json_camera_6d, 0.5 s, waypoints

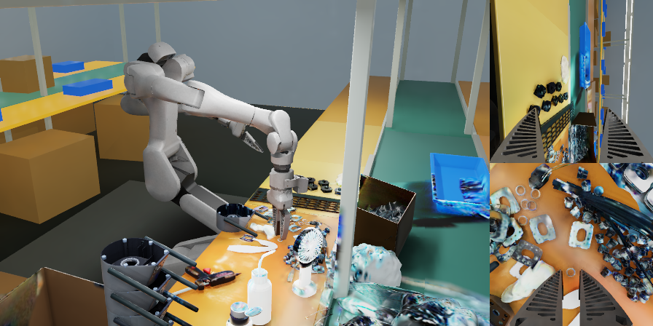R 124 246 1623, 0 94 34, 42 31 -85, 30. L 100 -110 2110, 87 46 -16, 35 -82 -45, 119. Camera 813, 0 -94 -34
{"right": {"position": [0.124, 0.246, 1.623], "rotation": [0.908, -0.143, 0.395, 0.420, 0.309, -0.854], "gripper": 0.030}, "left": {"position": [0.100, -0.110, 2.110], "rotation": [0.336, -0.335, 0.880, 0.352, -0.822, -0.447], "gripper": 0.119}}

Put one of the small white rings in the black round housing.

{"right": {"position": [0.124, 0.258, 1.628], "rotation": [0.907, -0.143, 0.395, 0.420, 0.310, -0.853], "gripper": 0.031}, "left": {"position": [0.100, -0.110, 2.110], "rotation": [0.336, -0.335, 0.880, 0.352, -0.822, -0.447], "gripper": 0.119}}
